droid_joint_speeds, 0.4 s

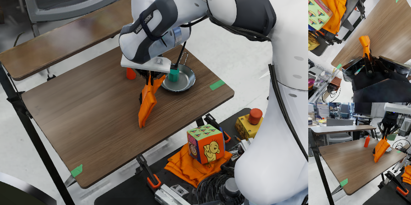R joints -4 16 4 -132 -3 148 45, 524 -5 161, -1 -1 -100, 68 73 -1, 9. Camera -183 439 1089, 53 -34 -78, -55 -84 0

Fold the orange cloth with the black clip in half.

[0.14, 0.28, 0.00, 0.31, -0.03, -0.03, 0.16, 1.00]
